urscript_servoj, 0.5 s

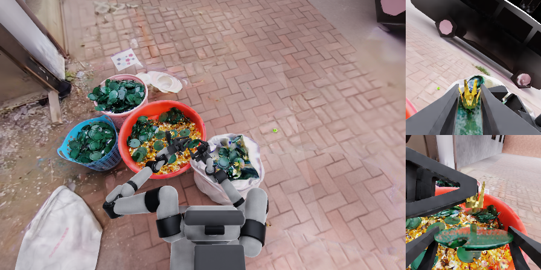R joints 16 20 -36 -129 -8 16 -4, 454 63 636, 81 58 -6, 58 -80 11, 76. L joints -13 67 -39 -114 82 -13 -39, 471 89 677, 49 -86 13, -77 -36 53, 24. Camera -86 42 1755, 47 -3 -88, -5 -100 1
servoj([0.2855, 0.3491, -0.6263, -2.2517, -0.1416, 0.2848, -0.0671]) # right
rq_move(39) # right
servoj([-0.2326, 1.1726, -0.6750, -1.9903, 1.4373, -0.2221, -0.6755]) # left
rq_move(188) # left

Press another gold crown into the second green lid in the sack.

servoj([0.2840, 0.3502, -0.6241, -2.2543, -0.1368, 0.2853, -0.0711]) # right
rq_move(66) # right
servoj([-0.1967, 1.1353, -0.6977, -1.9710, 1.3816, -0.2545, -0.6662]) # left
rq_move(232) # left
